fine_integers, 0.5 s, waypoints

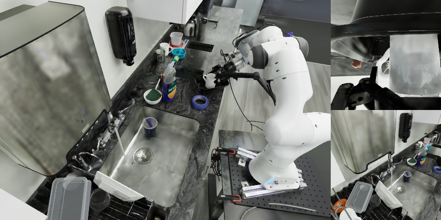R 254 -603 77, 82 36 -45, -40 92 0, 88. Camera 422 471 867, 9 -68 -73, -99 -14 0
25354,-60255,7707,-4143,20041,2587,8840

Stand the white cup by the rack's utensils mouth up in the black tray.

23267,-60995,10413,-4112,20098,2628,8797
